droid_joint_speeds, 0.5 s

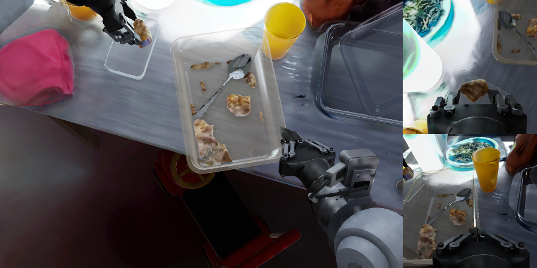R joints 1 37 -52 106 99 -27 26, 570 -88 81, 60 40 -70, 42 -90 -16, 2. L joints 138 68 -61 -46 -83 24 51, 683 223 81, 13 -25 -96, -86 -51 1, 52. Camera 359 -2 811, 22 7 -97, 28 -96 0

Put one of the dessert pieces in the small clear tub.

[0.00, 0.00, 0.00, 0.00, 0.00, 0.00, 0.00, 1.00, 0.03, 0.03, 0.06, 0.05, -0.04, -0.04, 0.01, 0.46]
